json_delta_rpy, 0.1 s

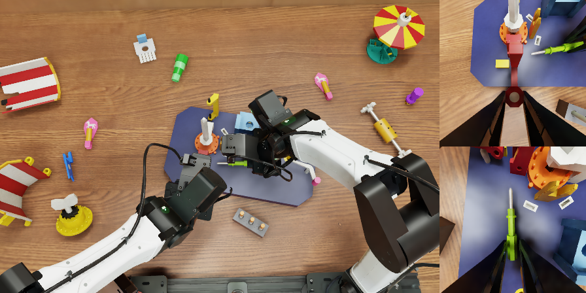R 288 -44 37, 3 30 -95, 100 -5 2, 21. L 217 88 60, 49 -10 -87, -21 -98 -1, 27. Camera 30 36 886, 33 -1 -94, -2 -100 0

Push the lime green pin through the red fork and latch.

{"right": {"rotation": {"roll": 0.1, "pitch": -0.1, "yaw": 0.1}, "grip": 0.18}, "left": {"grip": 0.00}}
